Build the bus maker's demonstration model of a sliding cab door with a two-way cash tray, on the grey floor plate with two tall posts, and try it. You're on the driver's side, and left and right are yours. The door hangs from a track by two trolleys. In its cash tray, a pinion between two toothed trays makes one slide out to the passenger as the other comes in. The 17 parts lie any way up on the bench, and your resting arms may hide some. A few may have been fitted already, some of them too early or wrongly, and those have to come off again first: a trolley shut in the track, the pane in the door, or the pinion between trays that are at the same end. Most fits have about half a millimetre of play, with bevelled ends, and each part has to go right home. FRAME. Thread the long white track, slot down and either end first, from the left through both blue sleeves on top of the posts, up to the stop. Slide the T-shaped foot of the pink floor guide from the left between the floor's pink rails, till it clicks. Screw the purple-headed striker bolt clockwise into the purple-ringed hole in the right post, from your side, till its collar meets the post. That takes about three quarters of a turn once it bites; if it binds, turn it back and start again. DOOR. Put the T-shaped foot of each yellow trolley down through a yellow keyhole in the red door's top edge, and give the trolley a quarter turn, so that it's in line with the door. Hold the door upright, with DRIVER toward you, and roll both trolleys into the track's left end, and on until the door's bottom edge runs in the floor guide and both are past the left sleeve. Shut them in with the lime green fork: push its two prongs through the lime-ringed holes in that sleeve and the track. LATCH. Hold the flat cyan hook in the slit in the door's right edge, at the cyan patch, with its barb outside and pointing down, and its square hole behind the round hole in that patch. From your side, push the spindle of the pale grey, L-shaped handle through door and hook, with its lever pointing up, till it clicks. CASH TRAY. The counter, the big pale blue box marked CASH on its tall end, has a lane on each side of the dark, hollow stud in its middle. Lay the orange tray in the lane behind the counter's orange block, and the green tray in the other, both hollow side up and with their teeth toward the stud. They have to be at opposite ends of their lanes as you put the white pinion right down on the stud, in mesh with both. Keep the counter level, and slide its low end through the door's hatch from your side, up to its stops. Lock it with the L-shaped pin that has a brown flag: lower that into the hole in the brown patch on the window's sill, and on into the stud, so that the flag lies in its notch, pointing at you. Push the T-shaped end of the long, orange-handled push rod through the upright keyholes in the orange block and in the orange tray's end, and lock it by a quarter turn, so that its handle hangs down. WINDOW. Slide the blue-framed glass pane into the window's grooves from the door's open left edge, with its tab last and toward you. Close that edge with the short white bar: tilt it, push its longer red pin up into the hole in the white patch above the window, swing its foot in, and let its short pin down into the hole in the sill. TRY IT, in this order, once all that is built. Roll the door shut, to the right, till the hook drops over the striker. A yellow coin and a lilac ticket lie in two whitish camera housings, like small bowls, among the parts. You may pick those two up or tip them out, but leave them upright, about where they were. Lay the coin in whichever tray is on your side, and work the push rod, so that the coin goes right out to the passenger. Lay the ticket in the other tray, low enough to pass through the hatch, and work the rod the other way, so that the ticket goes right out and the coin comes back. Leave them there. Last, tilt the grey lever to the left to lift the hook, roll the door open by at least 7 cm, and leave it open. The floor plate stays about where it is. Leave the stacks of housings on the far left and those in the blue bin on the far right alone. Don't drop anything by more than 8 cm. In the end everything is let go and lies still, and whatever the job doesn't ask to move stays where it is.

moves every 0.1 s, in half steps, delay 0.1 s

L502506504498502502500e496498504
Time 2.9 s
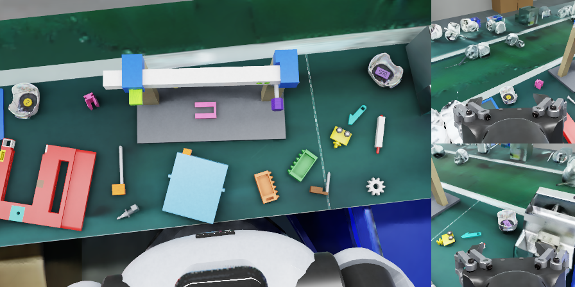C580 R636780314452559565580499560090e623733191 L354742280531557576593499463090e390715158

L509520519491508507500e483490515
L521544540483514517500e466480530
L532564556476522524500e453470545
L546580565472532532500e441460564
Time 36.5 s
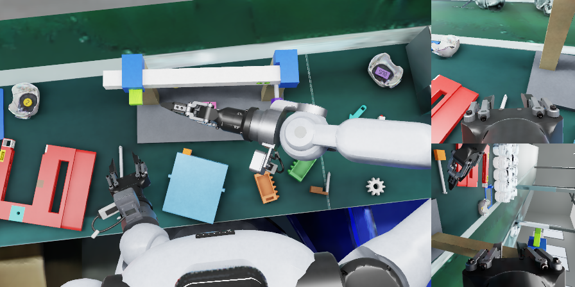C580 R471749313405519524480402497026e624698281 L443802295471564571593500538049e444753154

R482456499494498536500e478492531
R488476497496498522500
R494488500497498512500
R496494502498500506500e489490513
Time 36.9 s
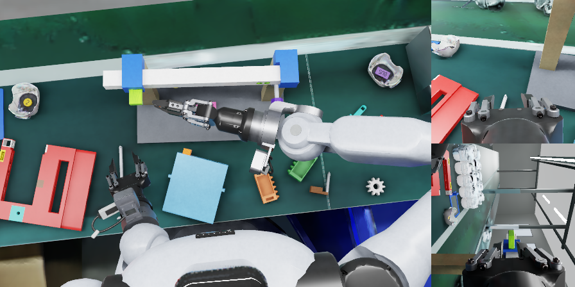C580 R469742313402502522498400500026e622699284 L443802295471564571593500538049e444753154

R498498504e491486513
hold
hold
hold
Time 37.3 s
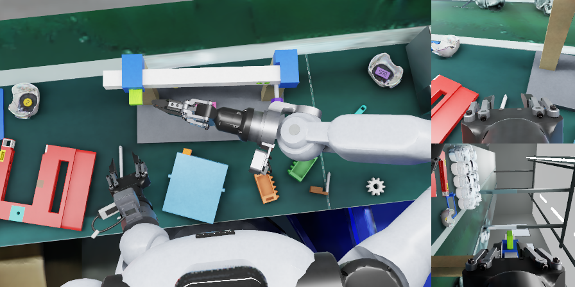C580 R468742313403501522499400501026e620698286 L443802295471564571593500538049e444753154

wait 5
R482500505504500500500
R467500508506500500500
R468498506506500500500
R476498506e466480534
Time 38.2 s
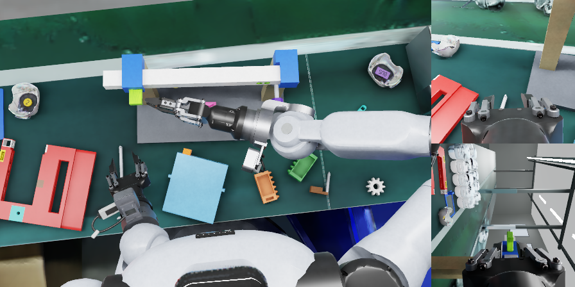C580 R464742314403500523499400498026e617698289 L443802295471564571593500538049e444753154

R478498504e466474534
R482500503504500498500
R490502501
R492502501
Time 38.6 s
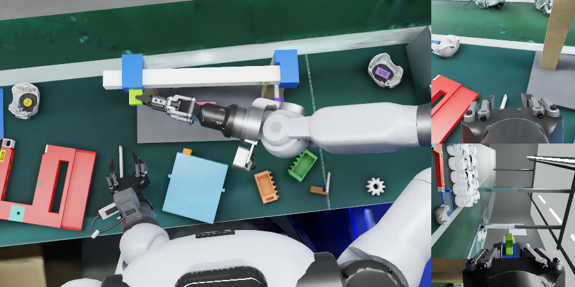C580 R460742315403500523499400496026e612695294 L443802295471564571593500538049e444753154

R490502501e481486515
R488500503e479484519
R488500501
R492502503
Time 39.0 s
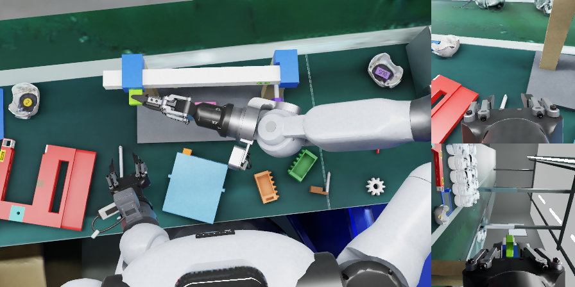C580 R458742315403500523499400496026e609694297 L443802295471564571593500538049e444753154

R494500502
R496498502
Re494492506
R498500500500500500474e494492504
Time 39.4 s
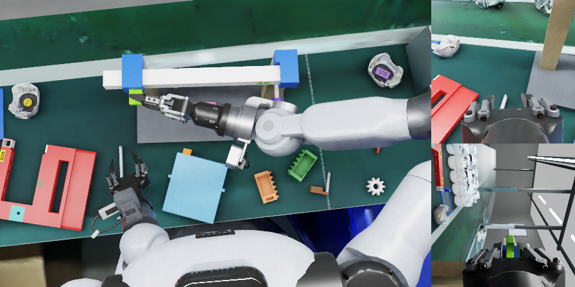C580 R457742316403500523499400496026e607693298 L443802295471564571593500538049e444753154

R500502500500500500474
R500502500500500500484
R500500500500500500489
R500500500500500500489
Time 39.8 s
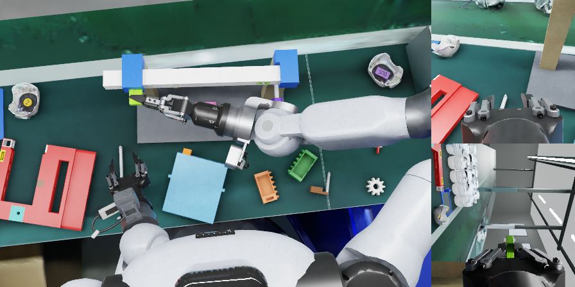C580 R457742316403500523499400496012e607693298 L443802295471564571593500538049e444753154

R500500500500500500489
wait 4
R500500500496500500490
R500500498492500499490
R500500494
R501500488
R501500484
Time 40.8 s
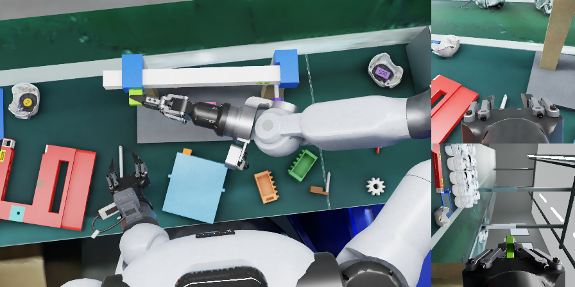C580 R457742315403501524499400499012e607693298 L443802295471564571593500538049e444753154

R501500482
R501500482e494490506
R501500484e492488505
R501500484
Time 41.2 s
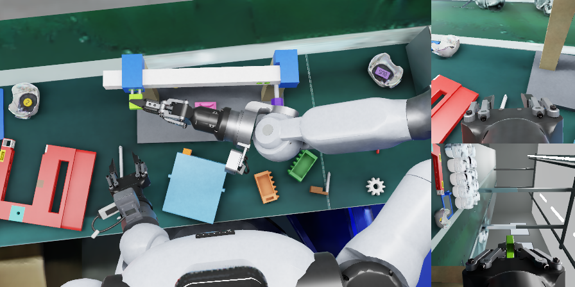C580 R457742313403501524499400499012e607692298 L443802295471564571593500538049e444753154

R499500482
R499500482
R500500500500500500490
R500500500
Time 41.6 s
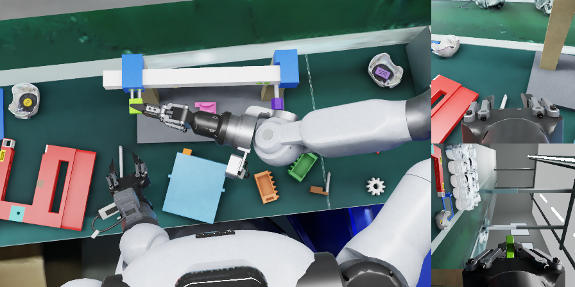C580 R457742311403501524499400499012e606692299 L443802295471564571593500538049e444753154

hold
hold
hold
R501500490 L508488505506508498485
